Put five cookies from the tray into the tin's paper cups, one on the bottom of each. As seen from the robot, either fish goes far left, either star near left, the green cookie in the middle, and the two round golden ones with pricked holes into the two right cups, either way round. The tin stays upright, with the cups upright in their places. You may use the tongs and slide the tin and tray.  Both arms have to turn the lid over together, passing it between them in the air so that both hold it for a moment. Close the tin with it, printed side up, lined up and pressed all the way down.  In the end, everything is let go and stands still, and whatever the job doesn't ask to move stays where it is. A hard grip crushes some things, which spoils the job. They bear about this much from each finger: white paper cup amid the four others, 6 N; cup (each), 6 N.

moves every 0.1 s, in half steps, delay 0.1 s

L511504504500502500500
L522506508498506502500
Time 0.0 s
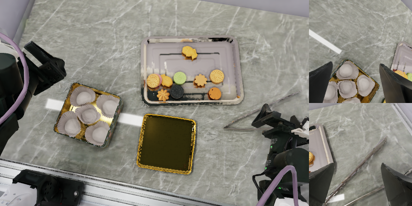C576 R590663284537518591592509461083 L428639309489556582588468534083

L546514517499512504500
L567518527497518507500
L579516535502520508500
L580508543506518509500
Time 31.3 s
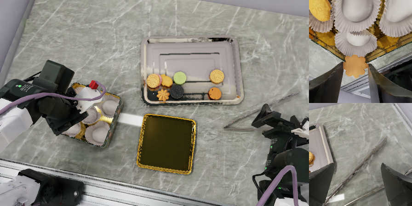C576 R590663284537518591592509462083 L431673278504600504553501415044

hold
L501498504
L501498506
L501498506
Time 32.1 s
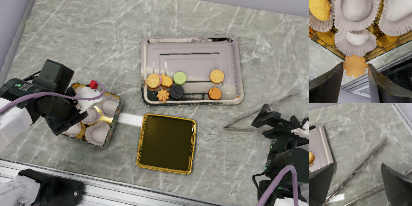C576 R590663284537518591592509462083 L431672277504600503553501415044

L502514500
L504526499498500502490
L504542499
L501556496
L499560494
L499558494
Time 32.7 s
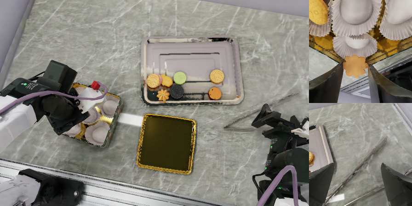C576 R590663284537518591592509462083 L431677277503600501553499415044

L500550500
L500544500
L500536498
L499532496
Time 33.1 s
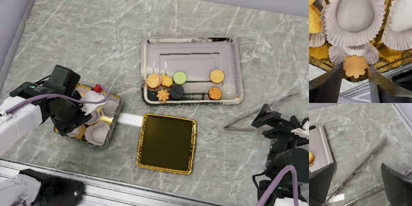C576 R590663284537518591592509462083 L431682277503600501553499415044

L499524494
L496520493
L496516491
L496514489
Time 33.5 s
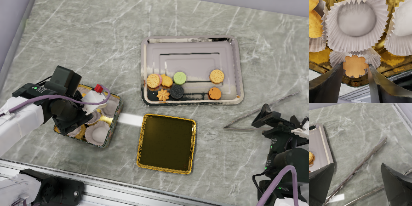C576 R590663284537518591592509462083 L431684278504600502553500415044

L496514489498498502514
L495514487498498502505
L496512489
L499508494500498502495
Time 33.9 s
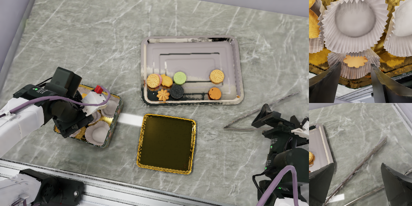C576 R590663284537518591592509462083 L431685277504600502553499415051

hold
hold
hold
L498476498
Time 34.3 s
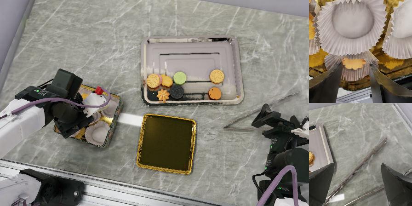C576 R590663284537518591592509462083 L431686277504600502554500416048

L497452496
L504410499502500498500
L512370508505498495500
L543358520509496492500
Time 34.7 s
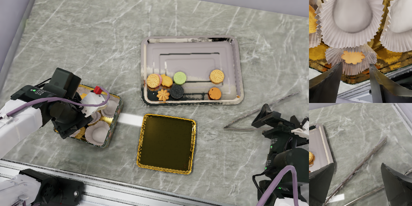C576 R590663284537518591592509462083 L431681277504600503554500416048

L565368517508496488500
L580416512502494489500
L584454509500490488500
L585482515500488488500
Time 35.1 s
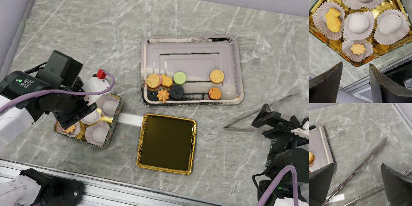C576 R590663284537518591592509462083 L441663283509599512554505416048

L562490512500490490500
L568488523505490487500
L581486534511490483500
L599488545514490481500
